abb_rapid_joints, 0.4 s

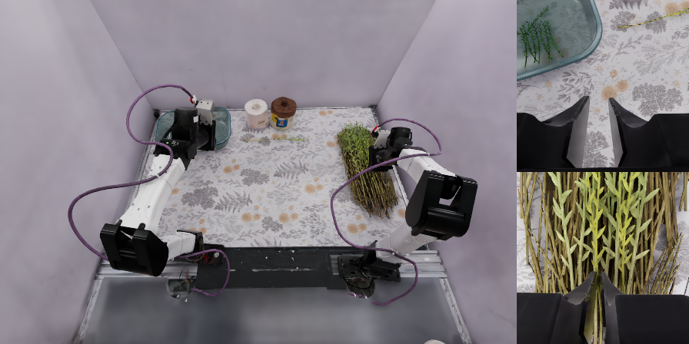R joints -10 98 63 -26 -10 -14, 379 -349 60, 51 8 -86, 13 -99 -1, 5. L joints -4 69 63 -31 3 2, 348 271 230, 81 -10 -58, -13 -99 0, 22. Camera -145 41 850, 51 7 -86, 9 -100 -3
T_ROB_R: MoveAbsJ [-9.6,97.6,62.8,-25.9,-9.8,-14.2], vmax, fine, tool0;
T_ROB_R: g_MoveTo 4.8;
T_ROB_L: MoveAbsJ [-4.4,68.5,63.5,-30.6,2.6,2.0], vmax, fine, tool0;
T_ROB_L: g_MoveTo 22.4;

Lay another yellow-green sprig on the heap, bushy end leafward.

T_ROB_R: MoveAbsJ [-9.7,95.9,63.1,-24.8,-9.9,-13.7], vmax, fine, tool0;
T_ROB_R: g_MoveTo 0.0;
T_ROB_L: g_MoveTo 22.9;
